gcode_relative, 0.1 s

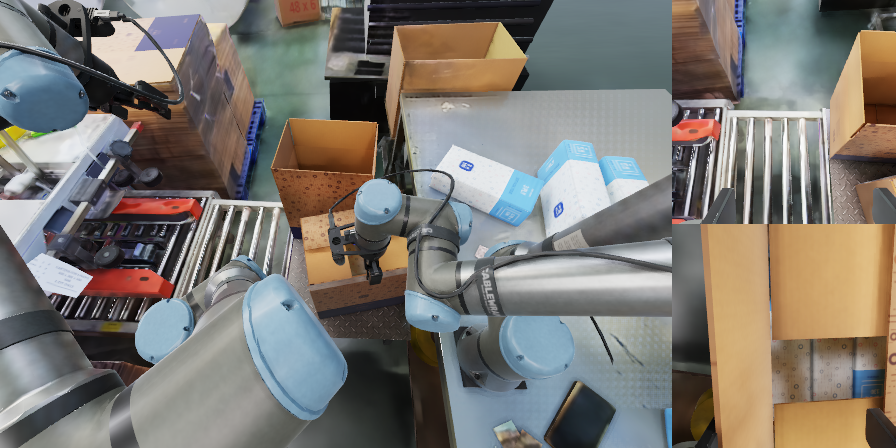R 209 -52 427, 11 3 -99, 97 21 11, 87. L 373 405 760, 50 0 -86, -1 -100 -1, 87. Camera -106 -8 1102, 54 5 -84, 3 -100 -4

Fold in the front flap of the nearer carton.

T1 G91 G1 X21.7 Y5.1 Z-3.8 A-0.3 B1.4 C-0.1 S87.6
